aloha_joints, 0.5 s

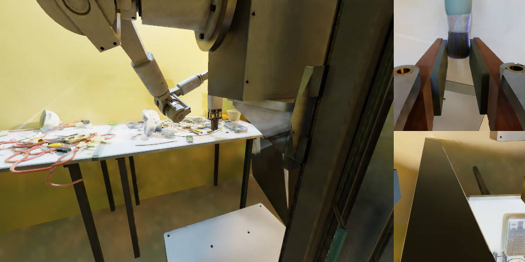R joints 87 29 -53 -118 132 101 -135, 192 -471 360, 0 1 -100, 3 100 1, 78. L joints -129 -114 154 -78 -28 114 -90, 430 -66 61, 0 0 -100, 25 -97 0, 16. Camera -324 312 302, 90 -32 -30, -34 -94 0
[-2.253, -1.998, 2.681, -1.357, -0.481, 1.987, -1.576, 0.21, 1.520, 0.505, -0.922, -2.056, 2.310, 1.767, -2.358, 1.00]

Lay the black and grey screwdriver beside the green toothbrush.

[-2.290, -1.921, 2.737, -1.428, -0.586, 1.969, -1.200, 0.00, 1.520, 0.505, -0.922, -2.056, 2.310, 1.767, -2.358, 1.00]
